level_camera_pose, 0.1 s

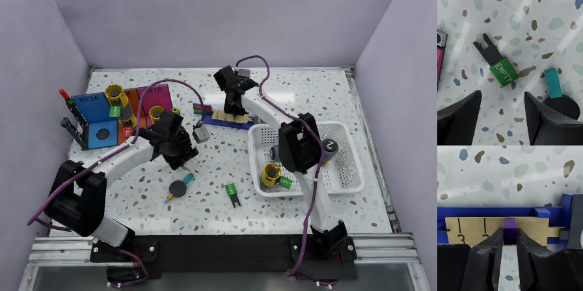R 65 905 655, 10 82 56, 98 0 -19, 14. L -136 897 460, 31 88 36, 52 16 -84, 55. Camera 967, 0 87 49, 100 0 0
R516726414510582556598500481014 L466724365531588536552516416055

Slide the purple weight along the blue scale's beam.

R516726414510582556598500481008 L469722361533592522525514404056
